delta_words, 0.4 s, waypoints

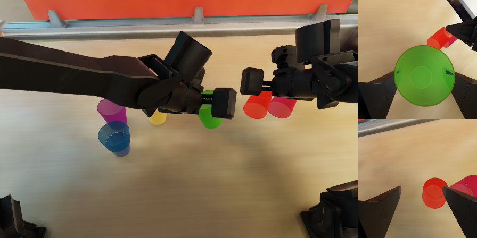R 230 344 397, -15 67 72, 98 17 5, 71. L 71 351 327, 55 69 46, 83 -37 -42, 67. Camera 465, 0 77 63, 100 0 0

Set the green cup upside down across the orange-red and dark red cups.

R left 30 up 20 near 11 tipnear 4 cw 3 tipleft 17 open 1 L left 16 up 20 away 8 tipnear 8 ccw 8 tipright 14 close 6
